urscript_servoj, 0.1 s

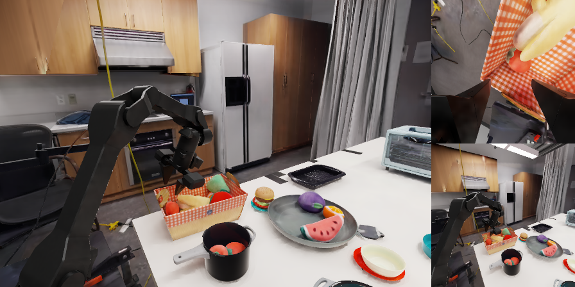R joints 41 126 104 -75 -23 14, 255 312 122, -34 23 -91, 36 -86 -35, 55. Camera 136 -315 429, 39 88 -26, 91 -42 -4
servoj([0.7142, 2.1937, 1.8150, -1.3063, -0.4058, 0.2486])
rq_move(91)

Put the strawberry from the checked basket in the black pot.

servoj([0.7113, 2.1954, 1.7859, -1.2750, -0.4083, 0.2480])
rq_move(92)
